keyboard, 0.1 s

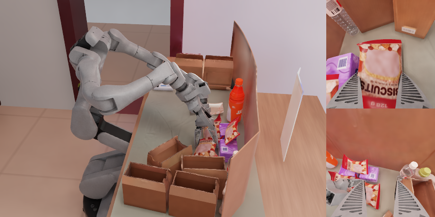R 228 956 1288, 59 81 2, 3 0 -100, 84. L 243 1216 1403, 10 84 -54, -94 26 23, 107. Camera 1256, 0 56 83, 100 0 0

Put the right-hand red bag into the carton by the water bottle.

L> a4 r21 x6
